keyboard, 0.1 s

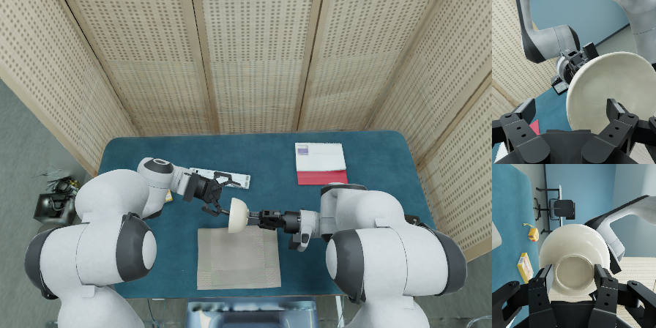R 1 955 342, -99 -5 10, 5 -100 0, 49. L -52 929 397, 94 18 -29, -34 47 -82, 85. Camera 1170, -2 87 50, 100 2 0

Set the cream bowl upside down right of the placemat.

R> x40
